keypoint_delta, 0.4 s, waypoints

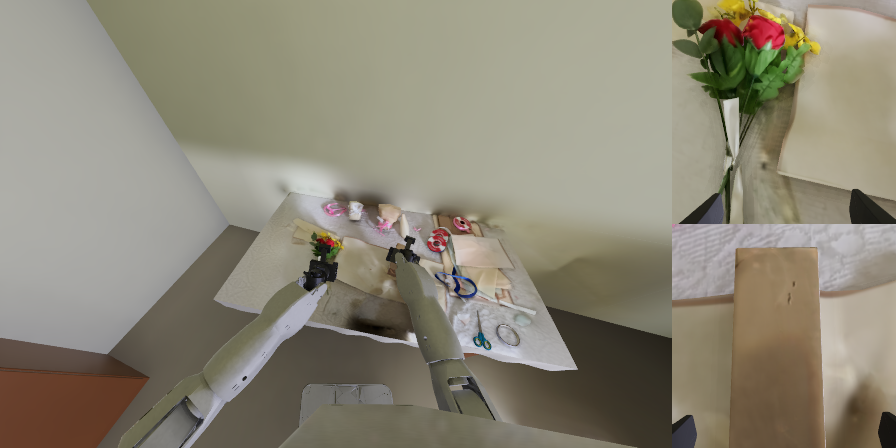R 319 794 479, 25 82 52, 90 0 -44, 89. L -41 717 398, 13 71 69, 98 -1 -18, 62. Base. Camera 909, 0 75 66, 100 0 0

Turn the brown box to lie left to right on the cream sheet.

R511549540498501500505501494 L500500500505500499496500501
